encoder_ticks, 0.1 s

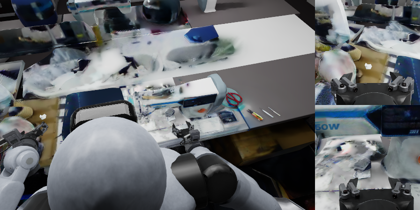R joints -109 44 26 133 44 -10 30, 364 -275 55, 87 -2 -49, -3 -100 -1, 75. L joints 103 -33 -59 -132 -86 26 -50, 441 450 178, 80 27 -54, 34 -94 4, 90. Camera -77 -45 951, 55 -12 -83, -22 -98 0
813,2553,2344,3561,2547,1931,2388,75,3216,1675,1372,546,1068,2344,1483,90

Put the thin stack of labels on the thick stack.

570,2479,2636,3556,2642,1984,2208,75,2758,1627,1853,691,1077,2242,1137,84
